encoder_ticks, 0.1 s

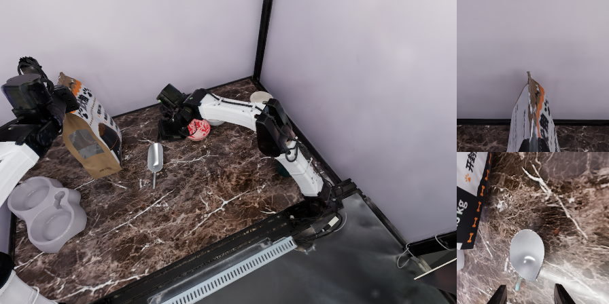R joints 41 135 123 -45 -17 43, 436 -3 118, 24 55 -80, 7 -83 -55, 43. L joints -24 108 102 -10 -23 -8, 552 232 337, 96 0 -27, 1 -100 3, 9. Camera -107 -3 779, 50 -24 -83, -42 -91 1
2511,3581,3442,1541,1860,2532,43,1774,3274,3208,1930,1781,1958,9

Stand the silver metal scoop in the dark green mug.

2508,3580,3442,1511,1866,2525,44,1773,3269,3209,1973,1780,1960,0
